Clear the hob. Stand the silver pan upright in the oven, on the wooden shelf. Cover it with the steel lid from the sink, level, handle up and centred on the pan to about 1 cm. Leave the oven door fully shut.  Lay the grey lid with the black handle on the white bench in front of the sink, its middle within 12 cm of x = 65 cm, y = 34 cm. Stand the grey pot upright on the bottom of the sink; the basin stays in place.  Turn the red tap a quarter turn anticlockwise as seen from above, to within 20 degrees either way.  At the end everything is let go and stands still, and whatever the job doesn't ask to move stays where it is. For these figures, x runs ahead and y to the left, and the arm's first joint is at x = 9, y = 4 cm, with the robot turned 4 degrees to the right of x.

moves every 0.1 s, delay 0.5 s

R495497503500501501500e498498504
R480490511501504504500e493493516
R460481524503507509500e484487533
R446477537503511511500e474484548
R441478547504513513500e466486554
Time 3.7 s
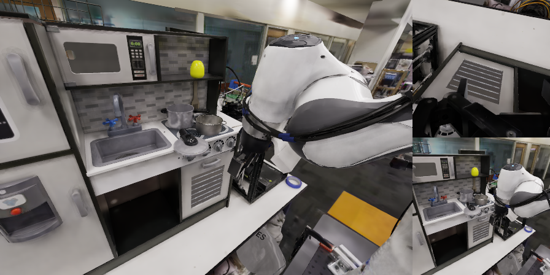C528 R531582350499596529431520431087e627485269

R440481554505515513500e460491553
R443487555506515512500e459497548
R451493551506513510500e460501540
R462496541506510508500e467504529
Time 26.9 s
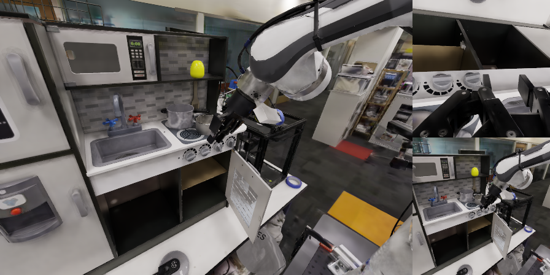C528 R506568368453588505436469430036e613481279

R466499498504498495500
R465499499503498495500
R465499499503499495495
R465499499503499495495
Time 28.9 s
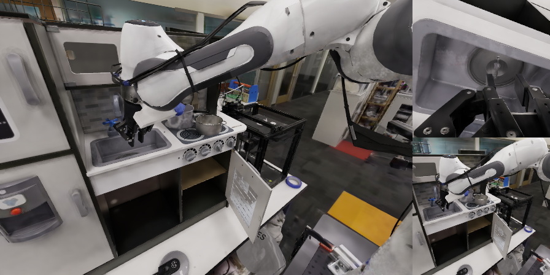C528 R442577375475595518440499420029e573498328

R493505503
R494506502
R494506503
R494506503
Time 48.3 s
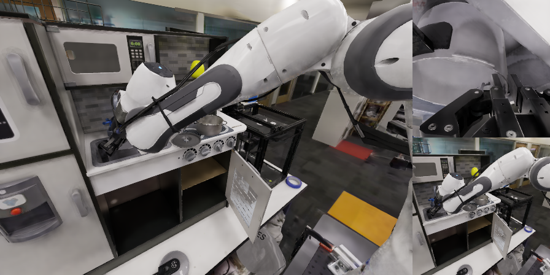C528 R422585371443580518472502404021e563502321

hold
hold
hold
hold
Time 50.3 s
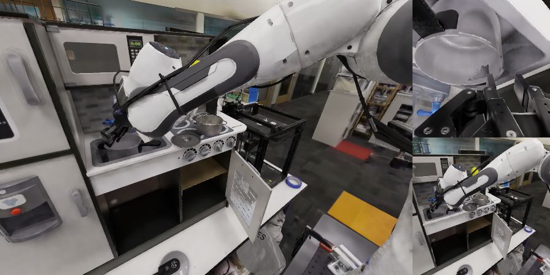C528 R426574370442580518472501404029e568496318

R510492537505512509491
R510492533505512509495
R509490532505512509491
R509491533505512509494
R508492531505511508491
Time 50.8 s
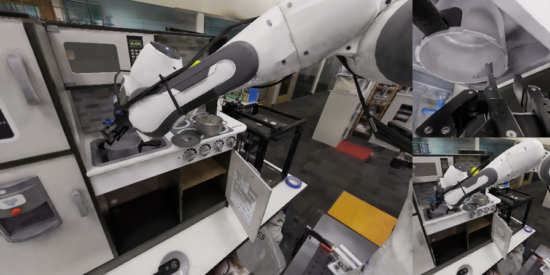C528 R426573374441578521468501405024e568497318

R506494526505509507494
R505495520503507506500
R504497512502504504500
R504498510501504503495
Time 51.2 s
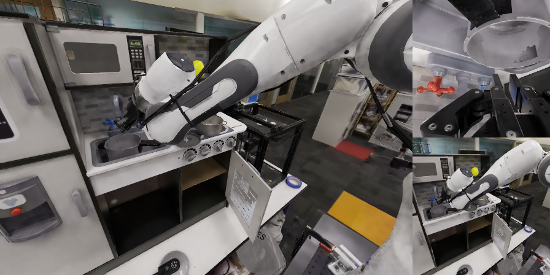C528 R429570389436568536452502412014e567497317

R503497509501504503495
R503497511502504503500
R502498510502503503500
R502498508501503502500
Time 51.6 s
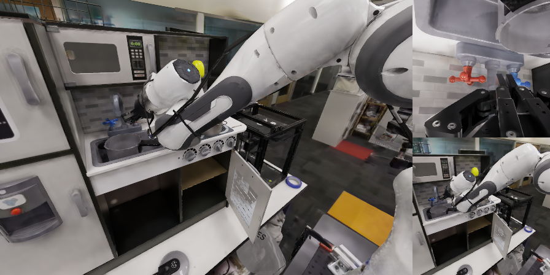C528 R432567399435560547442502418006e564498313

R502498507501503502500
R502496508501503502500
R502498507501503503500
R501499505
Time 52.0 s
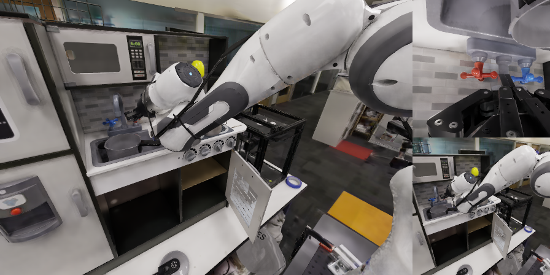C528 R433566402436556552438501421001e562499312

R501499503
hold
hold
hold
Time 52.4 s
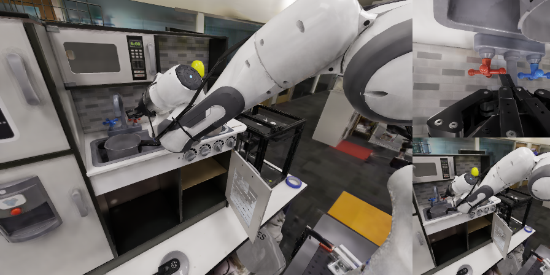C528 R433565405436554555435501424001e560500310

hold
hold
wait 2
R494504504
R486508509
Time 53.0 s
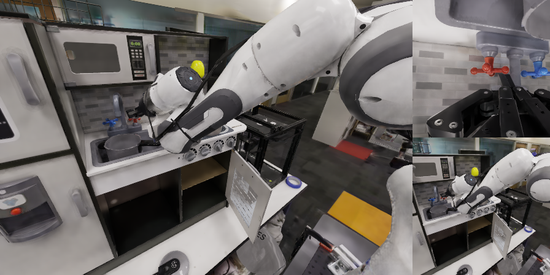C528 R433565406436553556435500424001e559501310

R485512512
R489513511
R499508507
R504503506
R508500508
R509500508
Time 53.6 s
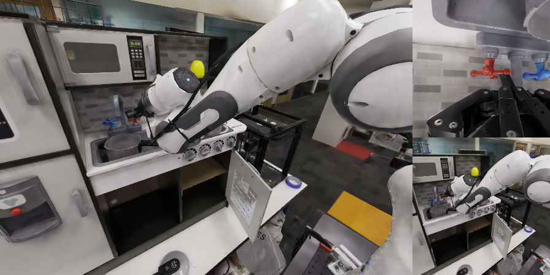C528 R431567408436553556434500425001e557503311

R507500509
R504500509
R501500511
R499499512
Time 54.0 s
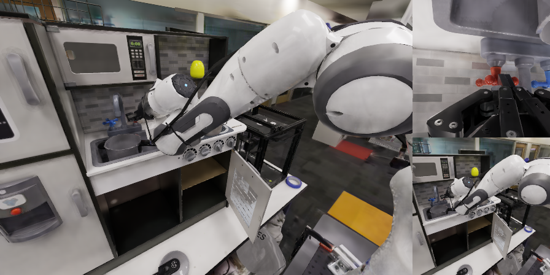C528 R431570412436553556434500425001e555506314

R496501512
R494501511
R495501506
R497500502
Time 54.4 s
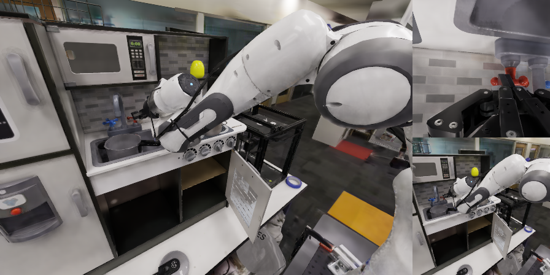C528 R433570416436553556434500425001e557506317

R506493497
R513486494
R521482489496502496514
R523484486493505493500
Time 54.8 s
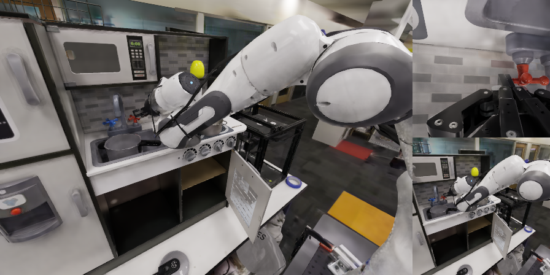C528 R433570420436553556434500425001e557507321

R522484484491507491500
R522485484490507491496
R522489487490507491500
R519489490492506492500
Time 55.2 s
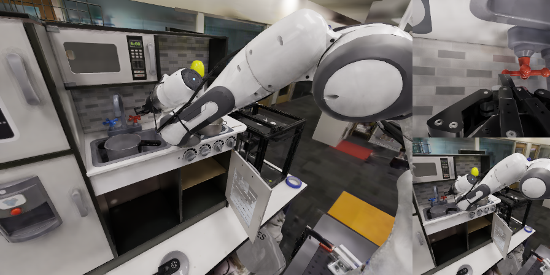C528 R436567419437554556434500425002e560504320

R513491492495505494500
R506496495498502496500
R506497497498502497509
R508497497497502497509
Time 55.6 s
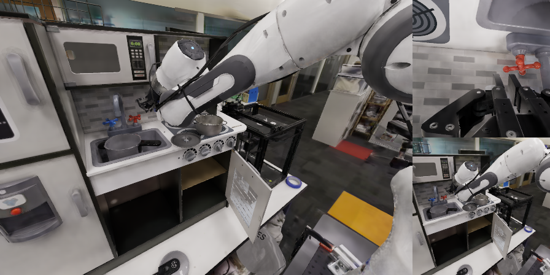C528 R445561413449568553427498431011e567496312

R508493495497503497506
R506493495497502497500
R505497497498502497500
R505497498498502498500
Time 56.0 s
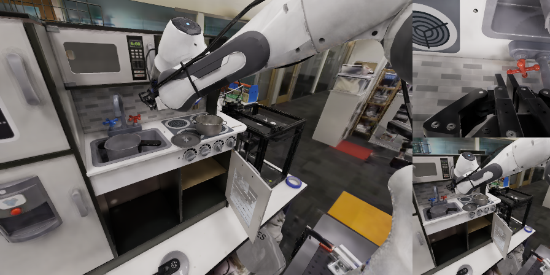C528 R450558410457575550424499436010e571492310

R505496497498502498500
R504496497
R502498499
hold
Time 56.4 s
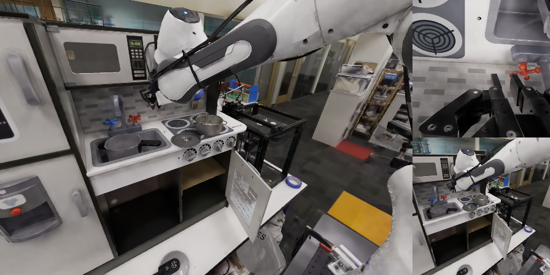C528 R453556408462579548422500438018e572491309

hold
hold
hold
R500500500500501500500e499500500
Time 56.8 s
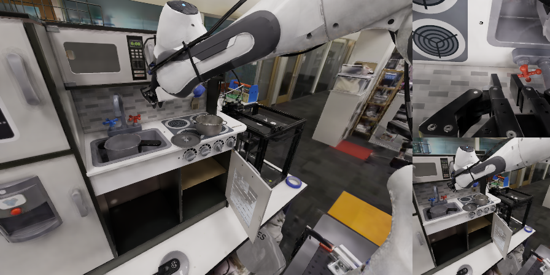C528 R454555407464581547420500439018e573491309

R502503500498503499500e499501501
R505506499497506498500e497502502
R506509500496509497500e496503503
R509511500496512496500e495504504
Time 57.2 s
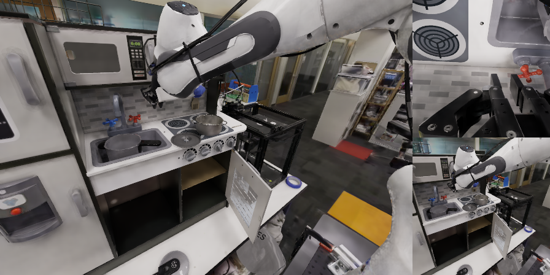C528 R454555407465581547420500440018e573491309

R512513502495514496500e494505505
R515512502495517496500e494505505
R519512503496520495500e494505506
R522510504498522494500e493506506
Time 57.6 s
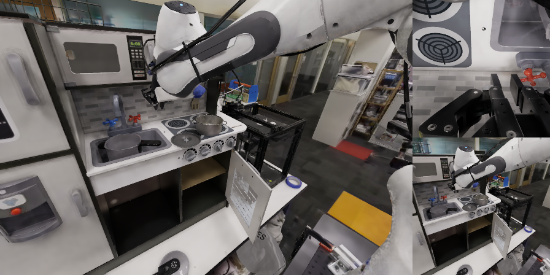C528 R456556407469583546417500445018e573491309

R525508505499524494500e493506507
R528506505500525495500e494506507
R530503507502527495500e494506508
R532501507504527495500e494507508
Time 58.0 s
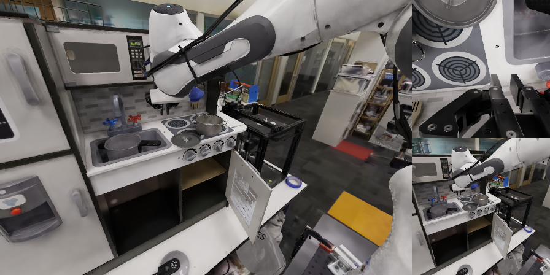C528 R462562407484588546406501465018e571492310

R533497507506528495500e493507509
R533494507507527496500e494507509
R532491506508526496500e495507509
R531490506510525496500e495507509
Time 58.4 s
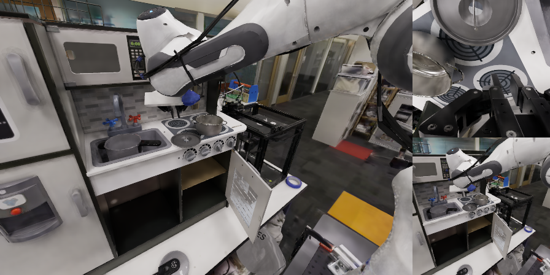C528 R474565409508588546400509500018e569494313

R529489505511524497500e495507508
R527489503510522497500e496506507
R524488502509519498500e497505507
R520489502509516498500e497505506
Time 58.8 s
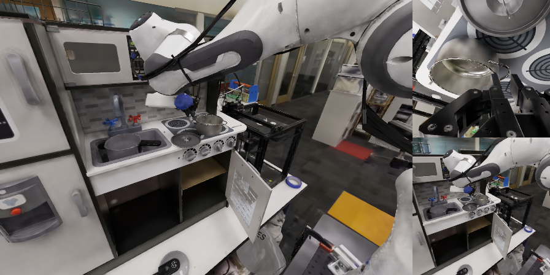C528 R489563412532583546410512541018e567497315

R516491502508512498500e498504505
R512494501505509499500e498503504
R506497500503505500500e499502503
Re499502502
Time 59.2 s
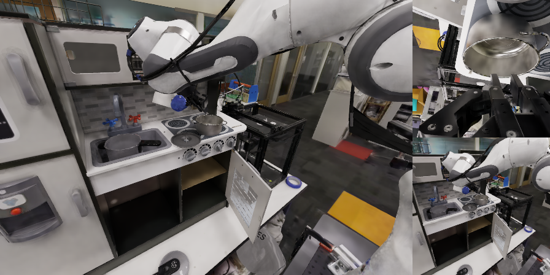C528 R501559414551574544429507570018e565499318

hold
hold
hold
hold
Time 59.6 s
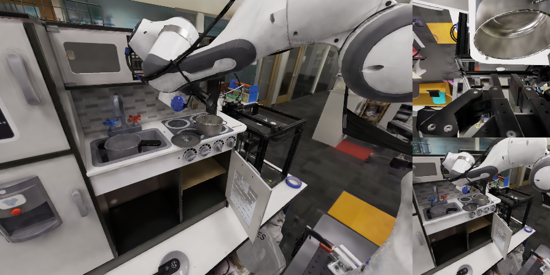C528 R507555415560568543442500581018e565500320

hold
hold
hold
R506503498502497497516
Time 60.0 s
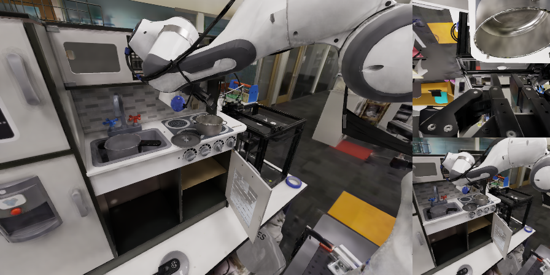C528 R508555415560568543442500582018e565500320

R511506496504493494516
R515513493508494490514
R516517491511497488505
R515521493512499486500
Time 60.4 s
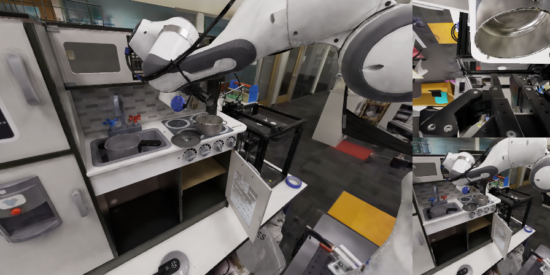C528 R508555415560568542442500582018e565499319

R514521494512500486500
R510518499507501492500
R506518502503500497500
R504516505
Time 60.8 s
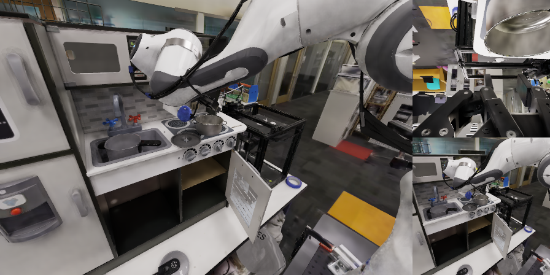C528 R512558413564558551437501578035e567496316

R505518503
R502511502500500500465
R500503502500500500465
R499498501500500501468
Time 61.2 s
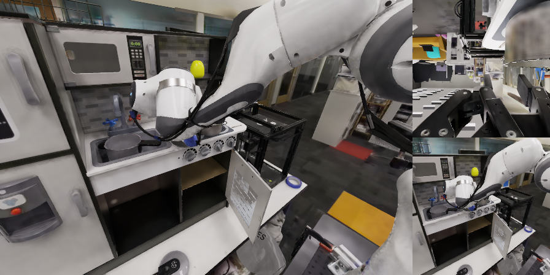C528 R517567411571540557437501578036e564498315

R500500500500500500478
R501501500500500500488
hold
hold
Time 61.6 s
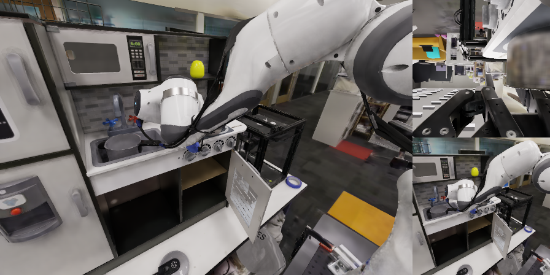C528 R518572412571540557437501578027e564499315

hold
hold
hold
hold
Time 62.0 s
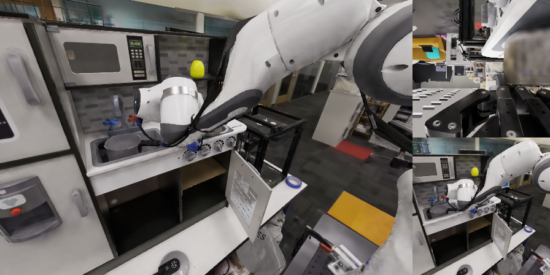C528 R518571412571540558437501578005e564499315

hold
R500493500
R500486500
R500479500
R500476499
R500485500
R500493500
R500497501
R499496501
R499496501
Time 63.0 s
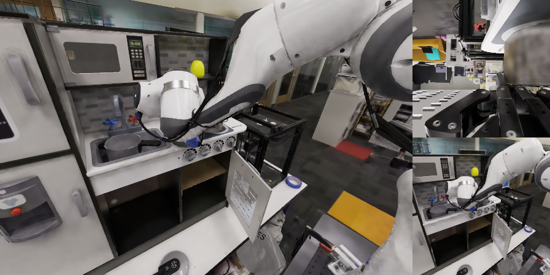C528 R518567412571541557437500578005e565498315

R499496501
R500497500
R499498500
hold
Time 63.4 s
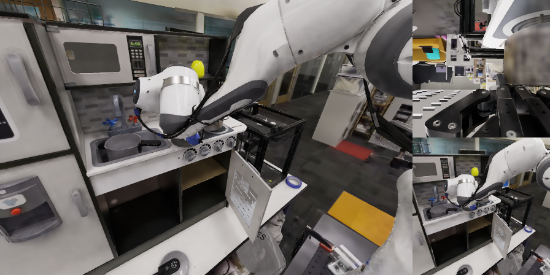C528 R518565412571541557437501578005e566497314

hold
hold
hold
hold
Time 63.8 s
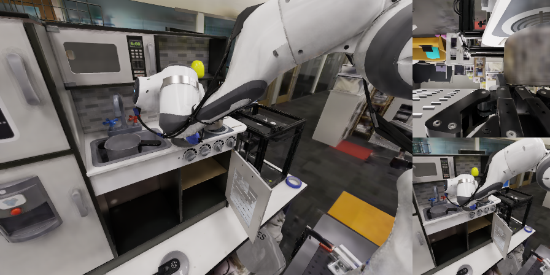C528 R518564412571541558437500578005e565497314

R507499488500493500496
R513498476500485500496
R520498466500480501496
R522497467500481501496
R519500472500482501496
R517501472501482501496
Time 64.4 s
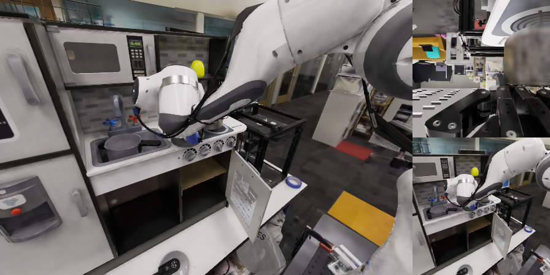C528 R518564412571540558436501577005e568496313

R517499469500481501496
R518498470500482501496
R518502470500482501496
R517506471500482500496
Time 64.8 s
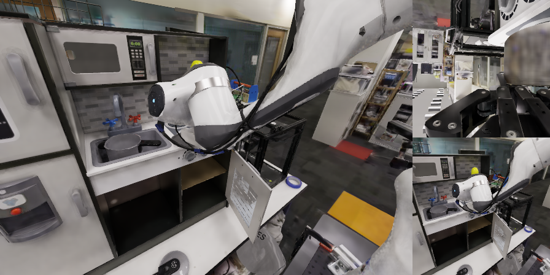C528 R524563400554540574419501558005e587484304

R513518475500486500496
R509525481500491501496
R501533490500496501496
R498535496
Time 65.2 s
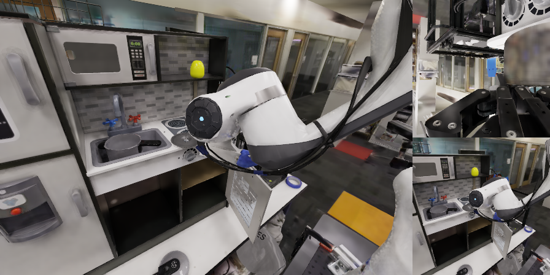C528 R531562388532540586406500535005e609479297

R497535500500502500496
R496536500
R495535500500502501496
R496535499
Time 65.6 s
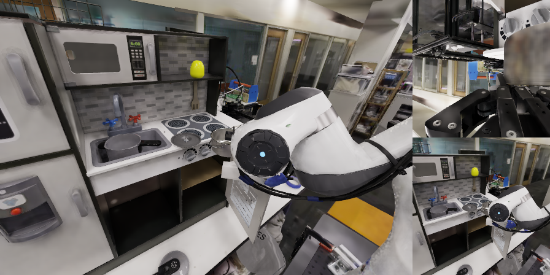C528 R535569378517541590402501518005e622480293

R497535499500502500496
R496535499
R495534499500502501496
R496535499
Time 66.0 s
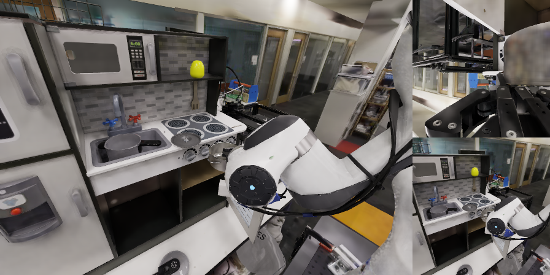C528 R534584378518541590402501519005e610479296

R497535499500502500496
R497535499
R496535499500502501496
R496535499500502501496
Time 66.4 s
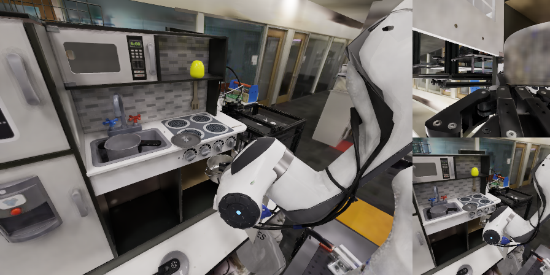C528 R533598378520540589402501522005e596481299

R496535501
R495535502500502500496
R495530511
R494525520
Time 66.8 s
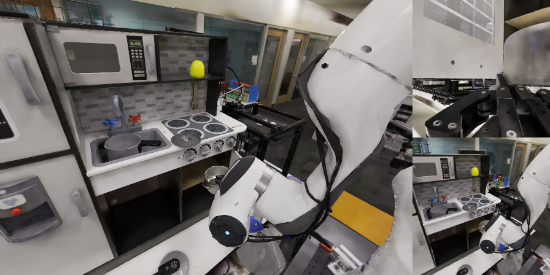C528 R532612377522540589403501524005e581486303

R494516530500499501496
R494509533
R494504533499498501496
R493503533
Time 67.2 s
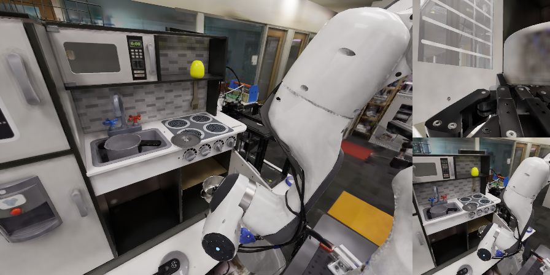C528 R530626378524540588403501526005e568493306

R494504534499498500496
R493504534500498500496
R493504533500498501496
R494503533499498501496
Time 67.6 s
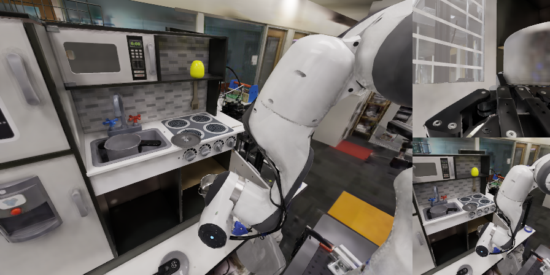C528 R527632390523540589403500525005e562499311

R494503534499498500496
R494503534499498500496
R493505533500498500496
R493504530500498500496
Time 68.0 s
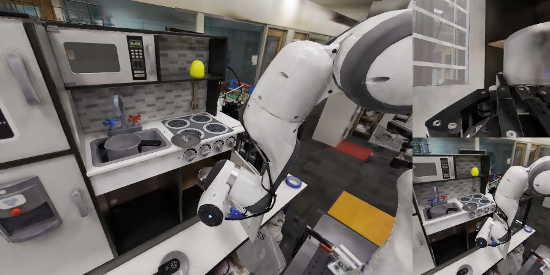C528 R524632404520540589402500522005e561502317

R496503519
R497502515499499501496
R497502514
R497502517
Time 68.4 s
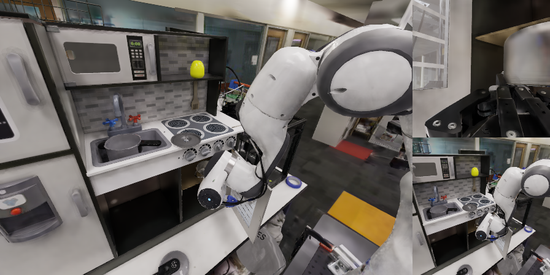C528 R522633418518540590402501519005e559505322

R498504514499499500496
R498503508e503502509
R500504505e504502509
R500505505
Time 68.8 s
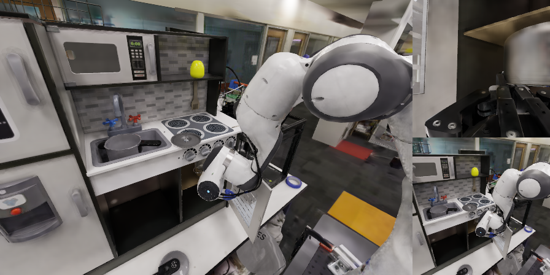C528 R520634426516540590402500517005e558509326

R500507505
R498507503
R499507504
R500504502500499501531
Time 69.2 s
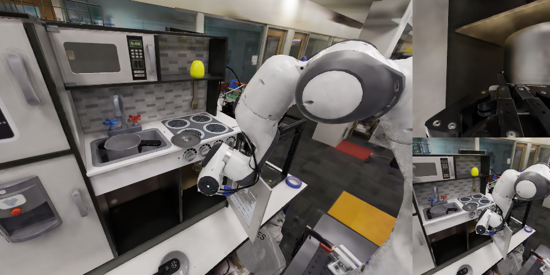C528 R519634431515540590401501516005e558511329

R501502501500499501531
R501501499499500501528
R501501499499501500518
R501501499499501500510
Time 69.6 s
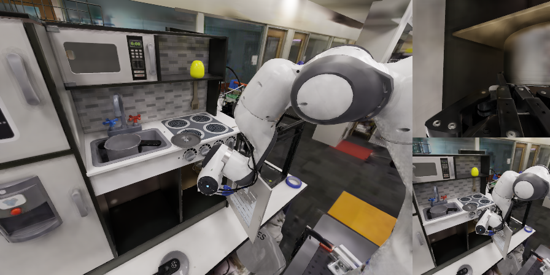C528 R518636433515540590401501516005e558512331

hold
hold
hold
hold
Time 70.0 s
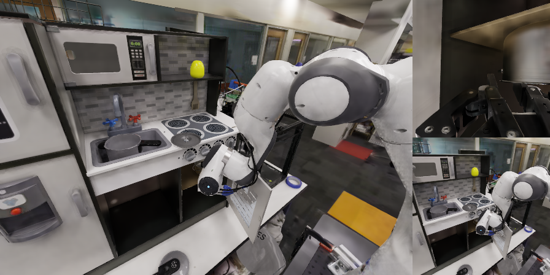C528 R518637434514540591401500515030e558513331

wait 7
R498493488
R497485476
R495485465
R496492463
R496501465
R496501466
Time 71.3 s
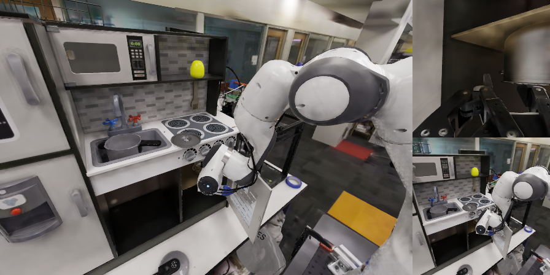C528 R518637433515541590401500516036e558512331

R495498465
R495498464
R495498465
R496499465
